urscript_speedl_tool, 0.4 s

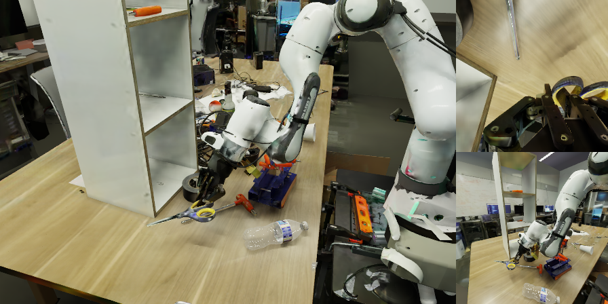R -84 602 752, -48 85 -20, 43 3 -90, 11. Camera 726, 0 50 87, 100 0 0

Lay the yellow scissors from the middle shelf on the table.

speedl(in_tool([0.021, -0.006, 0.107, -0.11, -0.06, -0.08]), a=5)
rq_move(255)
